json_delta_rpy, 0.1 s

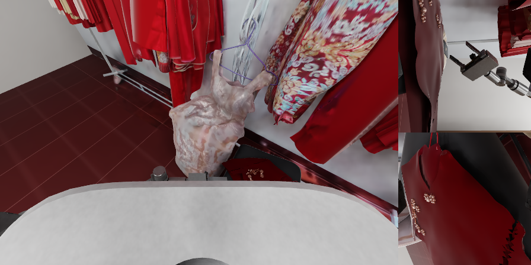R 110 -560 84, 66 24 -71, -67 -23 -71, 94. L 241 -119 103, -1 -100 0, -1 0 100, 93. Base. Camera 65 2 826, 56 0 -83, 0 -100 0

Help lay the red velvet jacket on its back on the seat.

{"right": {"position": {"x": -3.9, "y": -1.2, "z": 4.3}}, "left": {"grip": 1.00}}
